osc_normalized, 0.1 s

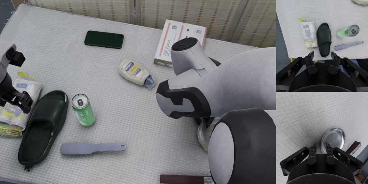R 503 -182 24, -19 -36 -91, -39 -82 41, 28. L 331 347 208, 0 0 -100, -3 -100 0, 65. Camera 106 -64 867, 47 13 -87, 26 -97 0

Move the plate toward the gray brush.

[-0.003, -0.001, -0.001, -0.001, 0.005, 0.001, 1.00, 0.000, 0.000, 0.000, 0.000, 0.000, 0.000, -0.53]
